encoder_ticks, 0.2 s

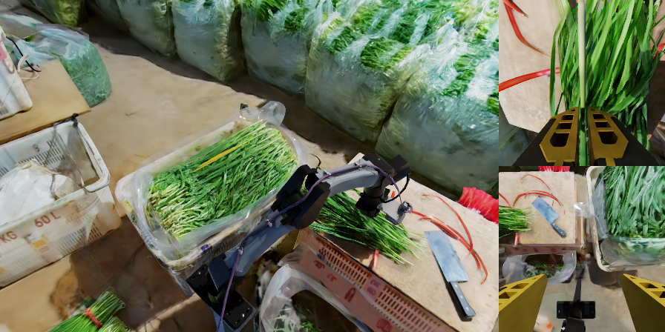R joints -12 77 99 -83 -5 -10, 277 -340 326, 47 -1 -88, 0 -100 0, 93. L joints -20 140 128 -63 0 66, 502 113 80, 24 -9 -97, -97 -7 -24, 7. Camera -205 -4 929, 51 46 -73, 67 -74 0
1917,2927,3171,1098,1987,1933,93,1817,3641,3501,1333,2050,2803,7

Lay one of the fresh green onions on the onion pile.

1917,2927,3171,1098,1987,1933,93,1815,3644,3498,1331,2052,2807,5
